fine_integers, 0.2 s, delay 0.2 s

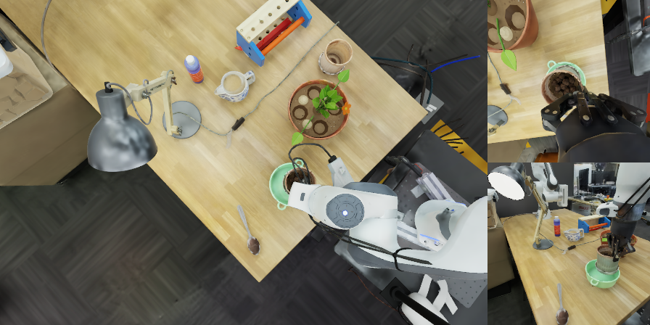R 407 221 152, 4 -5 -100, -93 36 -5, 7. Camera 578 331 1051, 6 -7 -100, -77 -64 0
40686,22050,15175,-17744,25887,-987,735

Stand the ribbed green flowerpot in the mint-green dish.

40874,22012,16579,-17860,25337,-919,28
